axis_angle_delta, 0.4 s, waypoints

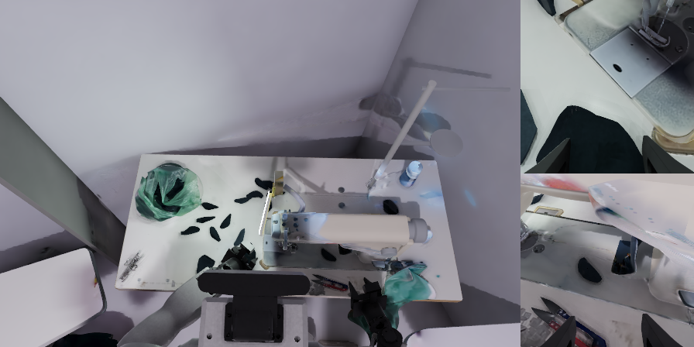R 277 -311 129, 85 23 -47, 26 -97 -1, 47. L 386 39 19, 56 -49 -67, -65 -76 1, 51. Camera 26 -19 1409, 44 2 -90, 3 -100 -1

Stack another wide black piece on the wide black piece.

right position: 0.0 0.0 0.0; gripper: 4.7
left position: 1.0 0.6 0.2; rotation: 0.63 -0.71 -0.31 0.3; gripper: 4.7
